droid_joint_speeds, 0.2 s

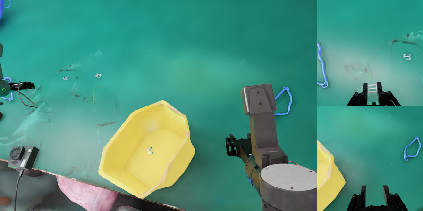R joints 56 82 -69 -133 107 35 -43, 408 -229 186, 62 18 -77, 28 -96 0, 34. L joints -12 50 3 -84 -75 57 33, 500 544 72, 54 22 -81, 37 -93 -1, 18. Camera 185 -166 706, 45 26 -86, 27 -95 -14

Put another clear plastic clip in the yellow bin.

[0.00, 0.00, 0.00, 0.00, 0.00, 0.00, 0.00, 0.51, 0.26, 0.18, 0.18, -0.81, -0.70, -0.05, 0.53, 1.00]
